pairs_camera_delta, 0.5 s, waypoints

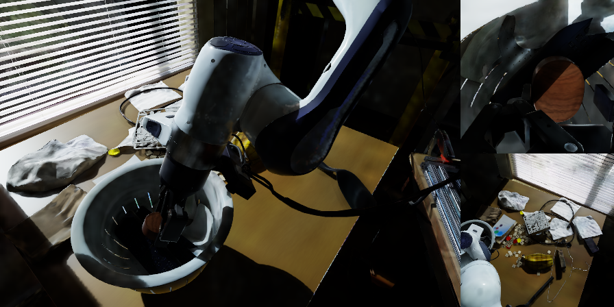R -128 135 514, -40 80 45, 21 56 -80, 70. Camera 545, 2 -76 -65

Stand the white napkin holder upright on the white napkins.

position x=-2 y=-93 z=-59 rotation rx=+2.2 ry=+0.0 rz=-0.4 grip=-1
